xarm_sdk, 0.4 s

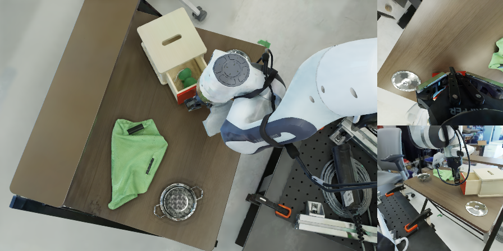R 604 -27 55, 16 -2 -99, 59 81 8, 0. Camera 499 255 1102, 10 -19 -98, -89 -46 0
arm.set_servo_cartesian([603.7, -26.8, 54.6, 175.6, 8.2, 143.2])
arm.set_gripper_position(3)

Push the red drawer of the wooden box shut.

arm.set_servo_cartesian([650.5, -56.1, 54.1, 174.9, 8.7, 144.3])
arm.set_gripper_position(4)
